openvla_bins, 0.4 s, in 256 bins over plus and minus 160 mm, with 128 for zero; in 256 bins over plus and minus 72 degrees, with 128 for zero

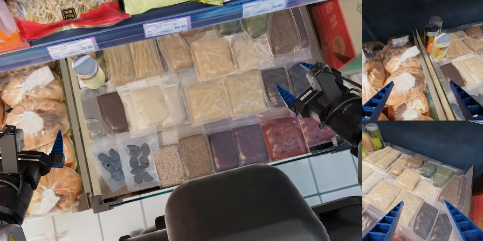R 261 -102 920, -49 -54 69, 75 -66 1, 72. L -332 32 893, 3 -71 71, 100 5 1, 101. Camera 1099, 0 -17 -98

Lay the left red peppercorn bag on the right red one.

102 162 150 137 143 68 179 128 128 128 128 128 128 255
